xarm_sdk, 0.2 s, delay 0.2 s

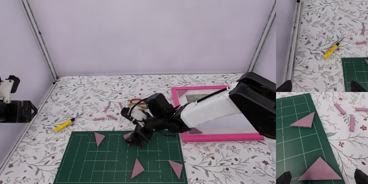R 304 40 44, 25 74 -62, 95 -31 1, 91. L 279 397 206, 69 -5 -72, -6 -100 1, 84. Camera -161 -6 635, 77 2 -64, -2 -100 -5
right.set_servo_cartesian([304.2, 39.5, 43.9, 179.2, -51.8, 72.3])
right.set_gripper_position(820)
left.set_servo_cartesian([279.2, 396.7, 206.0, 179.5, -44.1, -3.3])
left.set_gripper_position(765)

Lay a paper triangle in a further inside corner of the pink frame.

right.set_servo_cartesian([300.9, 42.3, 35.9, 179.4, -51.6, 72.0])
right.set_gripper_position(830)
left.set_servo_cartesian([279.2, 396.6, 206.2, 179.4, -44.2, -3.2])
left.set_gripper_position(771)
